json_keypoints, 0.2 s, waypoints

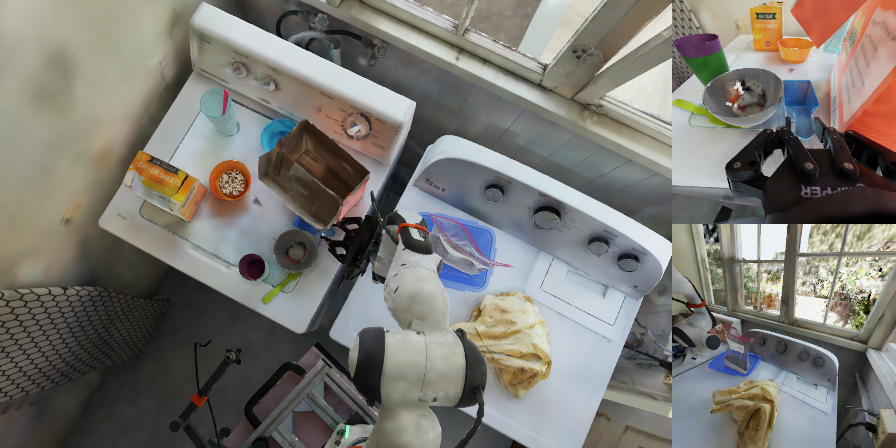R 476 -338 38, 83 29 -47, 33 -94 0, 40. Camera 279 -180 1375, 14 -14 -98, -71 -71 0
{"arm": {"points": [375.9, -372.9, 93.9, 465.8, -309.3, 37.5, 485.9, -366.1, 37.7]}}

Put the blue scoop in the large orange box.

{"arm": {"points": [373.9, -373.5, 95.9, 463.8, -309.9, 39.5, 483.9, -367.1, 39.7]}}
